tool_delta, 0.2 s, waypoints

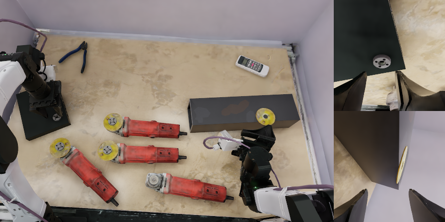R 338 743 256, 27 34 90, 6 -94 33, 60. L -385 759 334, 0 100 0, 99 0 16, 46. Camera 822, 2 91 41, 100 -2 0

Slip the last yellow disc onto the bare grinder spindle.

R503510501495501503499 L500500500500500500499
